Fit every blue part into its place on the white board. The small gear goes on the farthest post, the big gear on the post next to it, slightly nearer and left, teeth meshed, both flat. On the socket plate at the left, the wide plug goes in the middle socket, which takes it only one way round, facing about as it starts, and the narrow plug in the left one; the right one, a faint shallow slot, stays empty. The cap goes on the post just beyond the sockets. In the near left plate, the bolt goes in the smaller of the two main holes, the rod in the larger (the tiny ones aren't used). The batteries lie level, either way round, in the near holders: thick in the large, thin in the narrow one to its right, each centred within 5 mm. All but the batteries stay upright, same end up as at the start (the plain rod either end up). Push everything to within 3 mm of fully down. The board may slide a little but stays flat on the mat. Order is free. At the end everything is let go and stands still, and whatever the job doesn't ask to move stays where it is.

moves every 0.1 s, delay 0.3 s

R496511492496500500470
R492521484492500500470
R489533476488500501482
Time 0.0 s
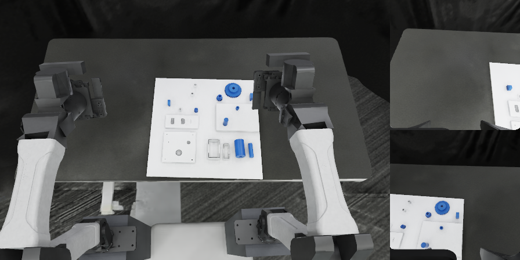C567 R549673345501559580600497501073 L429673346491565575599499513073

R486545469484500501500
R487552466481501500500
R492541472484502500500
R493540472485502500500
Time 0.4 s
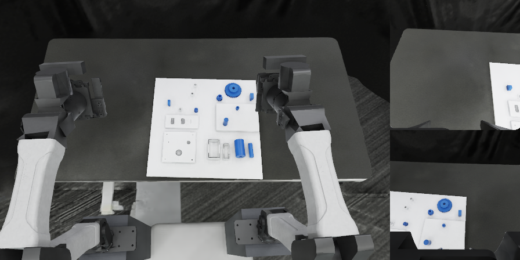C567 R546676343500562579600498502043 L429673346491565575599499513073

R493541471484502500500
R490549467482501499500
R492539472485501499500
R493538473485502499500
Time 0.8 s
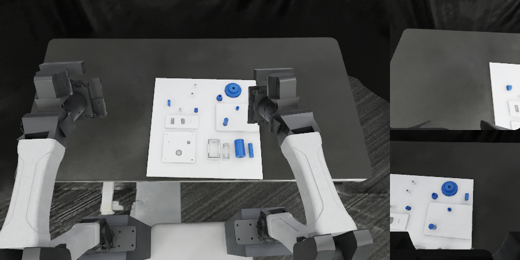C567 R543685337499571571600499503043 L429673346491565575599499513073

R495537475486502499500
R495540475485502499500
R495539476486502499500
R496533480487502499500
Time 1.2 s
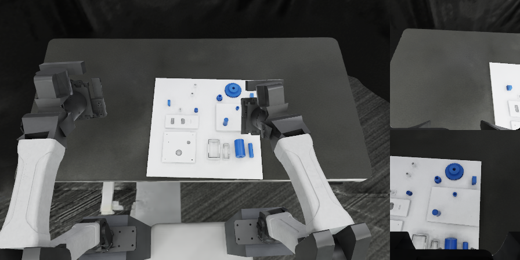C567 R539693331497577563600500504043 L429673346491565575599499513073

R498524485491502499500
R499521488493501499500
R499521488494501499500
R498522488495501498500
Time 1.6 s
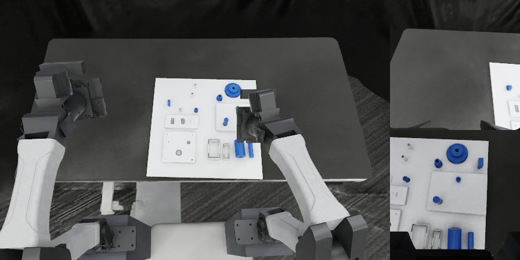C567 R537701326497583556600501503043 L429673346491565575599499513073

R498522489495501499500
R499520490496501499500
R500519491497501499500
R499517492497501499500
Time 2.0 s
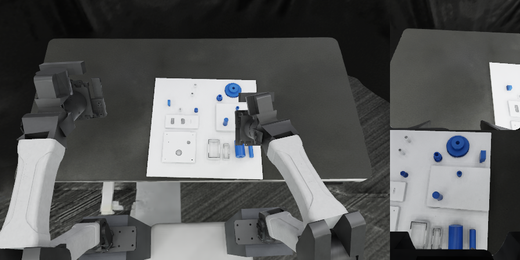C567 R536704324497584554600501503043 L429673346491565575599499513073

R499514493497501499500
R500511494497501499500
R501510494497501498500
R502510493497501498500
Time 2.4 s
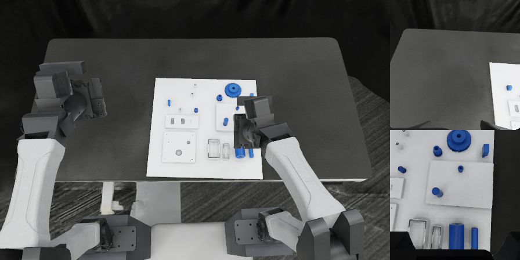C567 R536707323497585553600501503043 L429673346491565575599499513073

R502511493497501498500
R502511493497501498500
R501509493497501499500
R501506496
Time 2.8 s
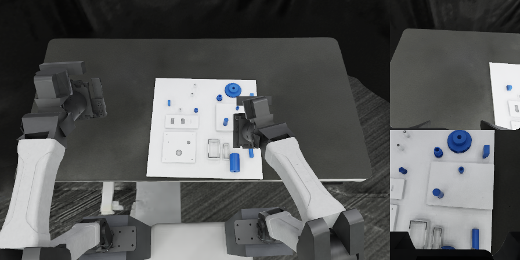C567 R535707324497584554600501503043 L429673346491565575599499513073

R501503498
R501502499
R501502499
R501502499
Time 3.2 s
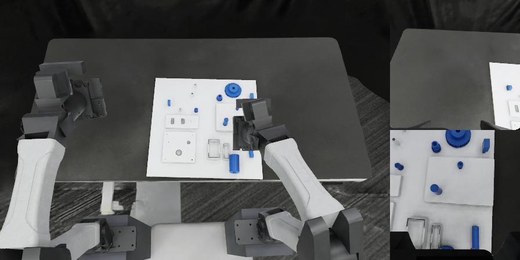C567 R536709322498585552600501502043 L429673346491565575599499513073

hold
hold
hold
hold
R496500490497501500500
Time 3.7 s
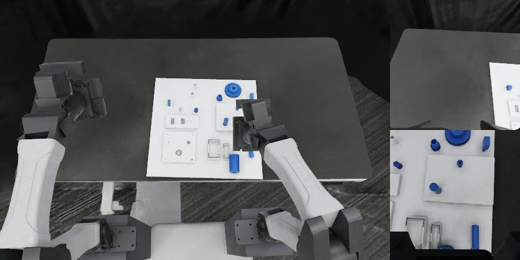C567 R536709322499586552600501502043 L429673346491565575599499513073

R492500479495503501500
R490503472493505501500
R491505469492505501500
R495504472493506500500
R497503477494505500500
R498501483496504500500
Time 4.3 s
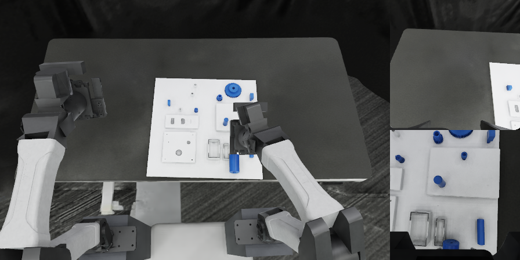C567 R533710318499588548600502500043 L429673346491565575599499513073

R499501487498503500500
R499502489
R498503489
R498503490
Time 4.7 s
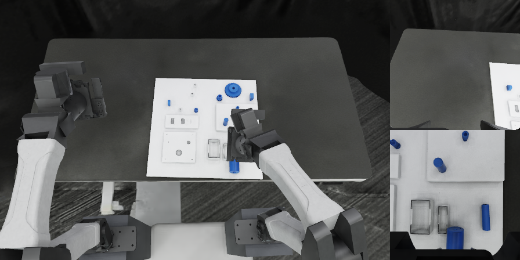C567 R531712313500590543600502496043 L429673346491565575599499513073

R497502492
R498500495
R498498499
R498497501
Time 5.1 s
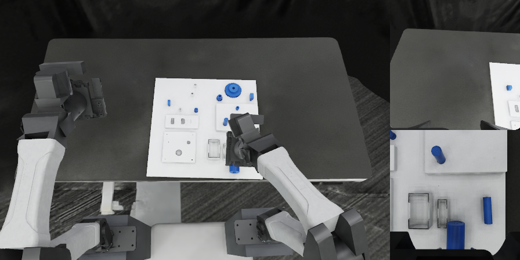C567 R530714309501591541600501495043 L429673346491565575599499513073

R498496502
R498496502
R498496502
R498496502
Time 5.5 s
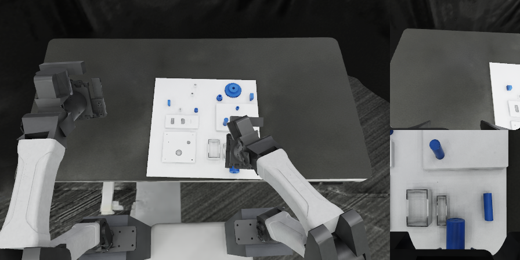C567 R530715308502591541600501495043 L429673346491565575599499513073

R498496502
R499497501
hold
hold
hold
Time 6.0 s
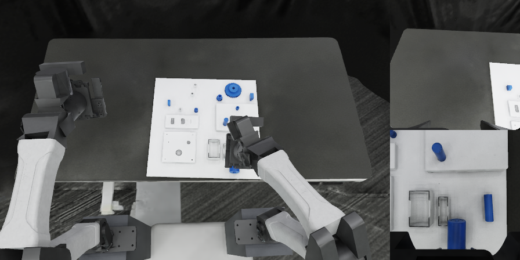C567 R530714309501591542600501495043 L429673346491565575599499513073

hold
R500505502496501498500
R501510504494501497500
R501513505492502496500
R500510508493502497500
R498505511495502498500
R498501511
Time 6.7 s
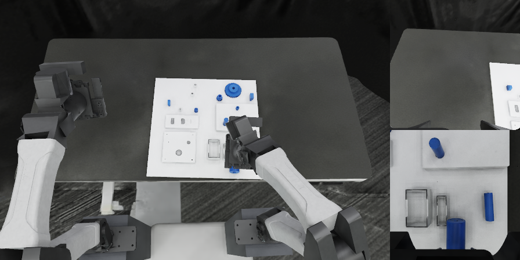C567 R530717308503592538600499494043 L429673346491565575599499513073

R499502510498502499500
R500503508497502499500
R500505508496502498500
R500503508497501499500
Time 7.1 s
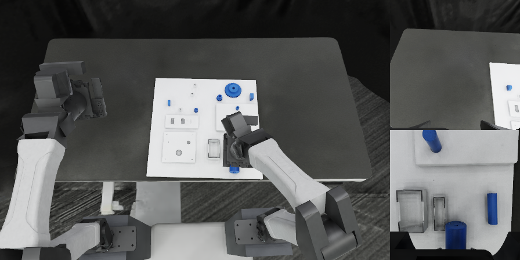C567 R530720309506594532600496494043 L429673346491565575599499513073

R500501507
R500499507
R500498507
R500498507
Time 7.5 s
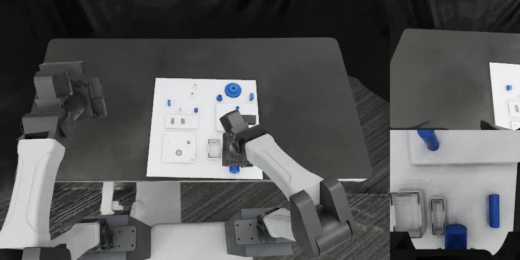C567 R530722309508596529600494494043 L429673346491565575599499513073

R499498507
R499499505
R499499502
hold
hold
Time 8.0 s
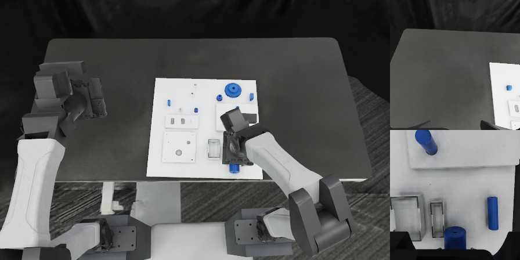C567 R530721311508595529600494493043 L429673346491565575599499513073

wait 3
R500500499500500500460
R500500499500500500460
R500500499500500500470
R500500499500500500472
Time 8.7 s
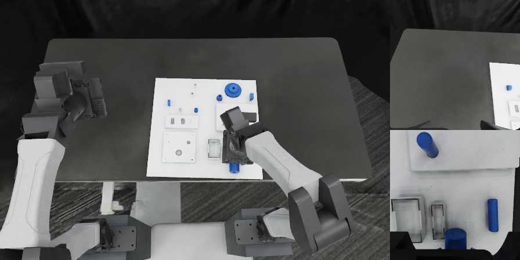C567 R530721311508595529600494493037 L429673346491565575599499513073

R500500499500500500472
R500500499500500500472
R500483499
R500466499
R490462506499500500490
R481466512499499501490
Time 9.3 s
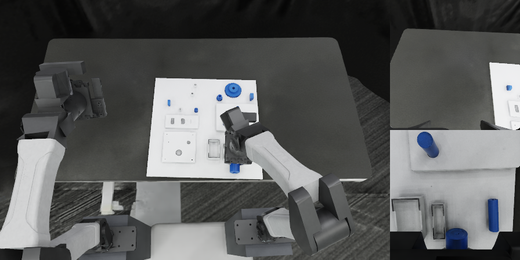C567 R530721311508595529600494493029 L429673346491565575599499513073

R476483513496499500490
R475498508493499499490
R478505505493499498490
R481503504495500499490
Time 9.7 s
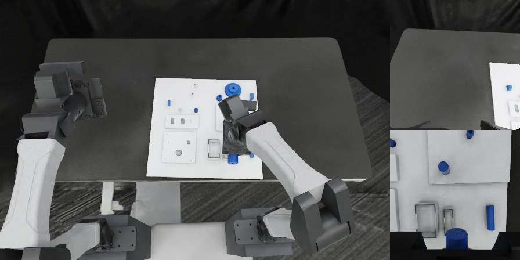C567 R526710317506595532600496494029 L429673346491565575599499513073

R483500506497501500490
R489499503
R491503502
R493506500
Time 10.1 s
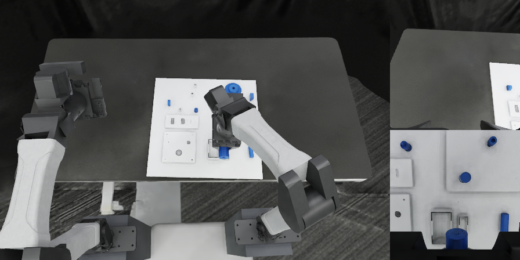C567 R519710321507596527600494497029 L429673346491565575599499513073

R492507501
R491507502
R490506504
R489506505
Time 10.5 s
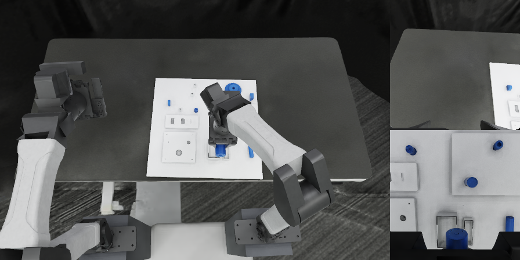C567 R517711322507596526600494497029 L429673346491565575599499513073

R490505506
R491503505
R493501504
R493500504
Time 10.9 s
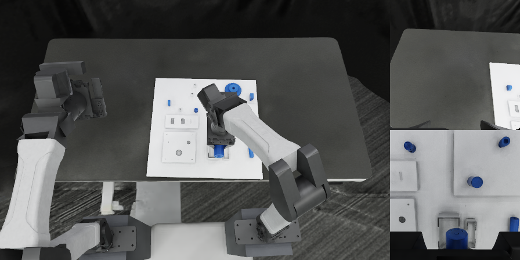C567 R516713322508597524600493497029 L429673346491565575599499513073

R494500503
R494500503
R495501502
R497501501
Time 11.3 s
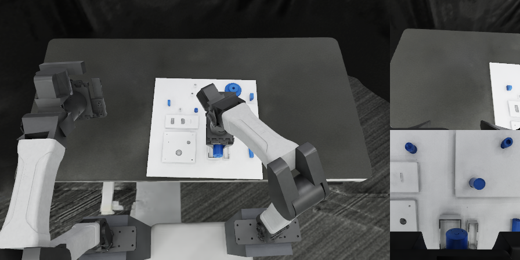C567 R515713323507597524600493496029 L429673346491565575599499513073

hold
hold
hold
hold
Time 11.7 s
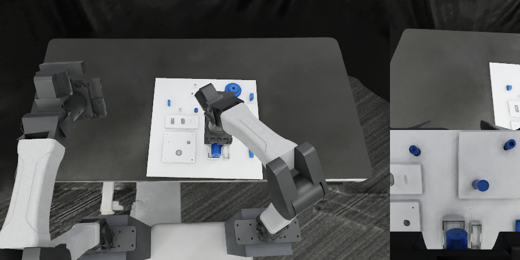C567 R514713323507597525600494496029 L429673346491565575599499513073

R498502501499499500490
R495503501
R496505501498499499490
R498507500
R500506500498500498490
R500505500
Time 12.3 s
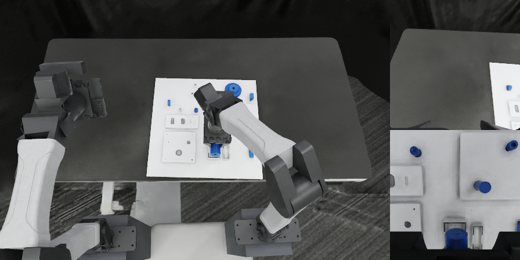C567 R513714324507597525600494496029 L429673346491565575599499513073

R500504500
R501502499499500499490
R501501500
R501501501
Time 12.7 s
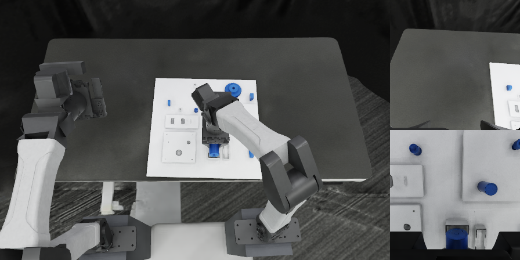C567 R513716324508597523600493496029 L429673346491565575599499513073

R501501502
R502501502
R502502502499500499490
R502503501
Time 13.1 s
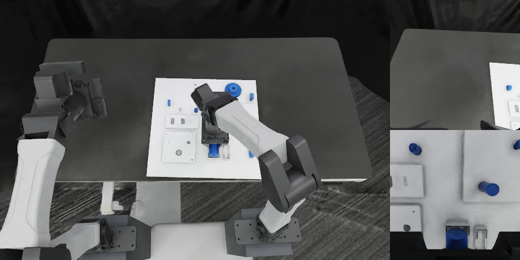C567 R512716324508597523600493496029 L429673346491565575599499513073

R502503501
R503502500
R503501500
R503501500
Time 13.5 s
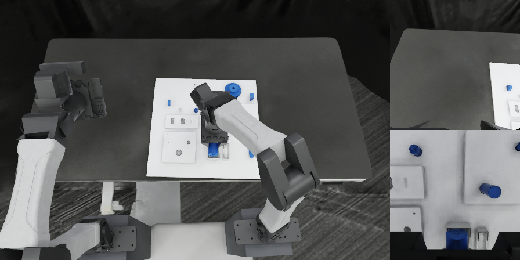C567 R512717325508597522600492496029 L429673346491565575599499513073

R503501500
R503501500
R502501500
R502501500
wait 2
R502503500502500501490
R502505500504501502490
R502507500506501502490
R501507501508501503490
R499502504508501503490
R499501503507501503490
R500501503505501502490
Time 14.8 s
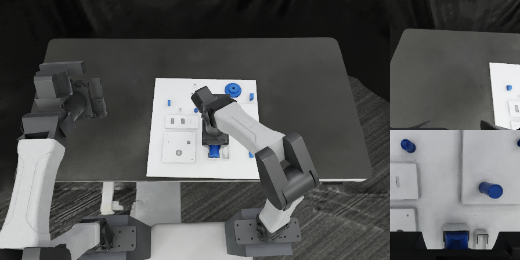C567 R513720324509597523600492496029 L429673346491565575599499513073

R500501503504501501490
R500501503504501501490
R500501503503501501490
R500501503503501501490
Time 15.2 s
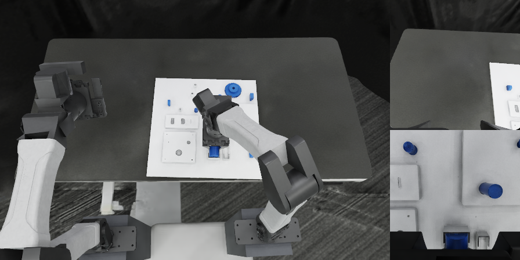C567 R513721324507596526600494496029 L429673346491565575599499513073

R500501503503501501490
R499501503503501501490
R499501503
R500501503
R500501503
R500500502501500500514
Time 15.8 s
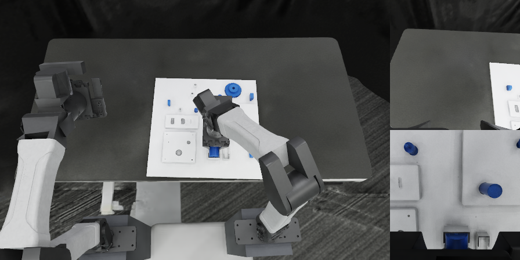C567 R513721324507596527600494496029 L429673346491565575599499513073

R500500500500500500513
R500499500500500500513
R496499500
R497486499
R499473496
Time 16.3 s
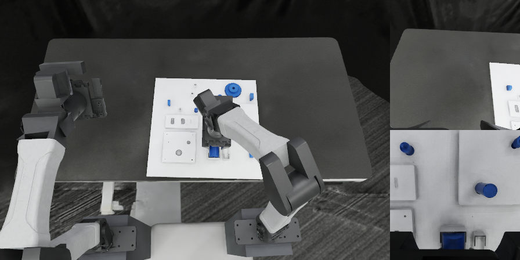C567 R514721325508596528600493495040 L429673346491565575599499513073

R499462495
R499454496
R501464492
R503477489496500500500
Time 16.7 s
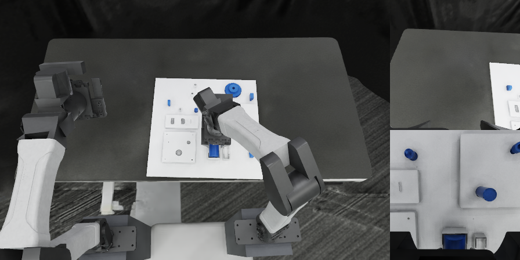C567 R513718326508595529600494495041 L429673346491565575599499513073

R505489486495500499500
R504493487495500499500
R503492490497500499500
R502492492
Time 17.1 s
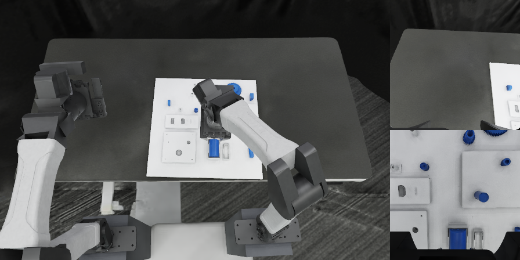C567 R513710328506595531600495495041 L429673346491565575599499513073

R501492494
R499493497
R498495499
R498497499
